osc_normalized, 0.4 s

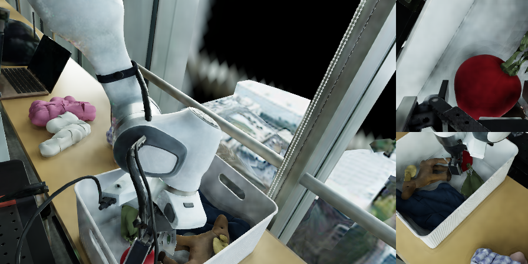R 479 -142 38, -26 -3 -96, 77 59 -23, 88. Camera 293 -411 554, 61 63 -48, 78 -58 22

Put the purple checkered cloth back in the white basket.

[0.000, 0.003, -0.001, 0.000, 0.000, 0.000, -1.00]
